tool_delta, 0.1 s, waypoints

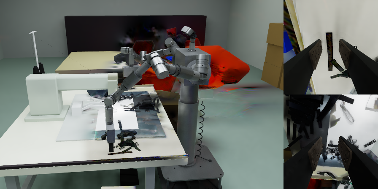R -88 668 2092, 0 100 0, -97 1 -25, 30. L -182 807 1284, 1 100 1, -18 0 98, 34. Camera 839, 0 34 94, 100 0 0

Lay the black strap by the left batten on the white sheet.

R500500500500500500499 L500499512500500500500
